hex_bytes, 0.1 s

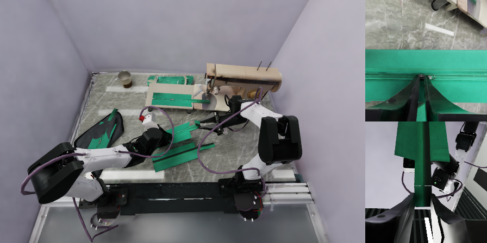R 96 680 385, -92 38 -10, 18 18 -97, 25. L -52 764 379, 34 47 81, 80 -59 0, 10. Camera 861, 2 86 51, 100 -2 0

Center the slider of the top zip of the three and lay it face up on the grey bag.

800800800800800800FFF800800800800800800FFF
